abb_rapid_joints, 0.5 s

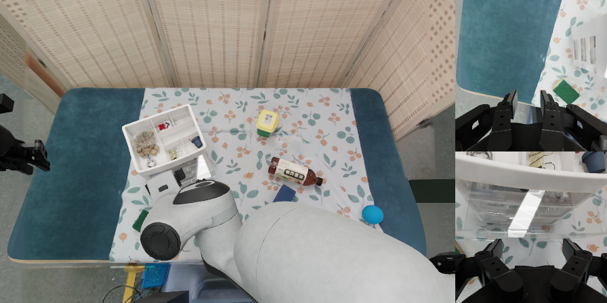R joints 31 -1 14 -146 -67 157 38, 372 97 171, 54 2 -84, 32 -93 18, 80. L joints 30 -24 -6 -134 -3 111 -30, 390 415 356, 0 0 -100, 17 -99 0, 32. Camera 151 -25 872, 43 -1 -90, -6 -100 -1
T_ROB_R: MoveAbsJ [30.6,-1.1,14.1,-146.5,-66.7,157.1,38.3], vmax, fine, tool0;
T_ROB_R: g_MoveTo 79.7;
T_ROB_L: MoveAbsJ [30.0,-23.9,-6.3,-134.5,-2.5,110.6,-29.6], vmax, fine, tool0;
T_ROB_L: g_MoveTo 31.7;

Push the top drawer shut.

T_ROB_R: MoveAbsJ [28.5,6.4,12.2,-139.4,-94.9,161.4,63.4], vmax, fine, tool0;
T_ROB_R: g_MoveTo 79.8;
T_ROB_L: g_MoveTo 31.9;
